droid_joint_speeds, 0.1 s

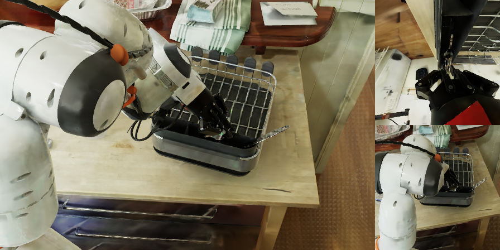R joints -10 12 5 -130 -62 129 126, 528 -172 182, 5 -67 -74, 100 9 -2, 23. Camera -130 -340 1050, 57 25 -78, 40 -92 0

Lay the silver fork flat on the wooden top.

[-0.10, -0.33, -0.01, 0.06, 0.22, -0.11, -0.48, 1.00]
